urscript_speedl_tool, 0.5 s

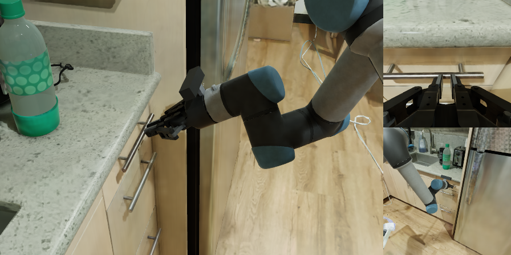R -84 590 782, -83 52 19, 22 0 97, 14. Camera 511, 0 60 80, 100 0 0

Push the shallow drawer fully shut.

speedl(in_tool([0.006, 0.003, -0.010, 0.00, 0.00, 0.00]), a=5)
rq_move(214)
